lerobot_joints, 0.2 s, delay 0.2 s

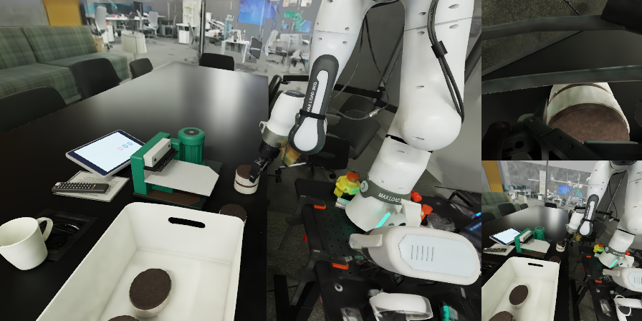R joints -28 19 -4 -162 -13 193 9, 345 -182 75, 16 -7 -98, 47 88 1, 89. Camera 429 561 583, -1 -86 -52, -99 -6 13
{"j1.pos": -27.6, "j2.pos": 19.2, "j3.pos": -3.7, "j4.pos": -162.0, "j5.pos": -13.0, "j6.pos": 192.6, "j7.pos": 9.5, "grip.pos": 100}

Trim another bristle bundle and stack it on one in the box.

{"j1.pos": -26.1, "j2.pos": 25.1, "j3.pos": -4.5, "j4.pos": -156.4, "j5.pos": -12.2, "j6.pos": 193.1, "j7.pos": 9.5, "grip.pos": 100}
